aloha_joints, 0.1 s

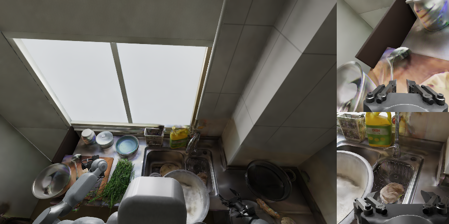R joints 83 -73 -86 116 4 -29 -78, 297 -458 410, 75 30 -59, 38 -92 2, 89. L joints 45 -35 0 -96 -87 42 -83, 475 559 338, 33 72 -61, 48 -69 -54, 23. Camera -58 -62 1542, 68 0 -73, 3 -100 3
[0.783, -0.614, 0.000, -1.667, -1.525, 0.726, -1.455, 0.26, 1.449, -1.270, -1.493, 2.018, 0.066, -0.502, -1.368, 1.00]

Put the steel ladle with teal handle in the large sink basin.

[0.505, -0.612, 0.334, -1.454, -1.640, 0.698, -1.531, 0.25, 1.449, -1.270, -1.493, 2.018, 0.066, -0.502, -1.368, 1.00]
